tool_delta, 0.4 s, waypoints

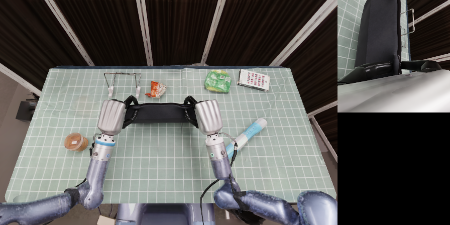R 57 518 230, -71 52 47, 0 -68 73, 9, tips 6 104 98, -6 120 135, -12 84 79, -28 86 69, -45 90 61. L -111 518 230, 70 53 48, 0 -68 74, 9, tips -8 100 104, 11 117 140, 15 85 83, 32 86 77, 51 89 73. Camera 751, 0 93 38, 100 0 0

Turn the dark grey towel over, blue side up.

R498345501505500505491i500500500 L502345502506500494491t500500500i500500500
